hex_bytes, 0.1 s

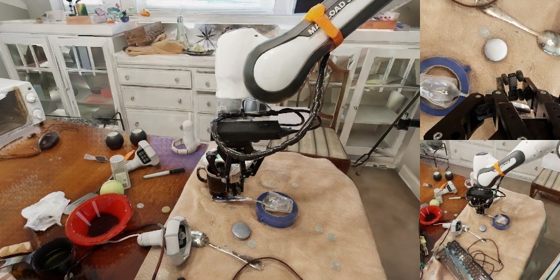R 58 400 445, 2 97 -25, -100 2 -2, 25. Camera 511, 0 52 86, 100 0 0

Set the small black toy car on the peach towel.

7F976B7FE8127F77C1FF5
